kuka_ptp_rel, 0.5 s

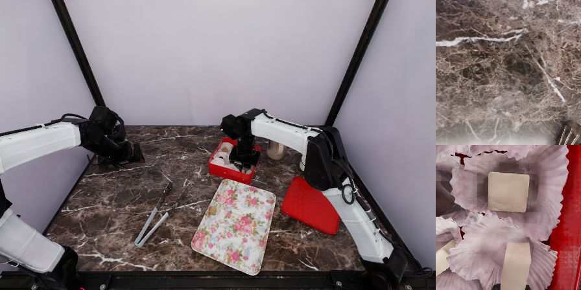R joints 44 141 131 -76 7 63, 383 -92 56, 11 -6 -99, -38 -93 1, 15. L joints -9 86 64 -42 7 -22, 347 322 123, 39 -19 -90, 13 -96 26, 95. Camera -171 11 658, 76 0 -65, 0 -100 0

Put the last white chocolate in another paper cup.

R: PTP_REL {A1 -0.02, A2 -0.09, A3 -0.32, A4 0.21, A5 0.00, A6 -0.02}
R: GRIP(8.6)
